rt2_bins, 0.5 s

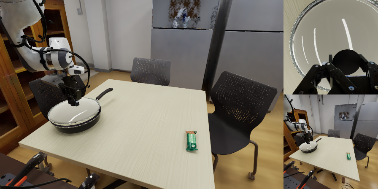R 567 284 126, -1 0 -100, 19 98 0, 59. Camera 18 -332 552, 83 32 -46, 35 -94 -1

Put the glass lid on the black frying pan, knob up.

0 128 128 128 128 128 128 199
